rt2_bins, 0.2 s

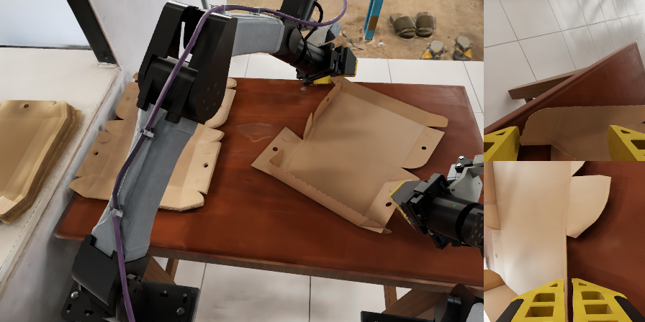R 224 -190 30, 62 44 -65, -34 -60 -73, 1. L 527 -97 36, 26 -74 -62, -37 -67 65, 59. Camera -84 -4 542, 57 15 -81, 15 -99 -8

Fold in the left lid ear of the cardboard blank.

0 128 128 128 128 128 128 255 125 125 133 128 127 126 92
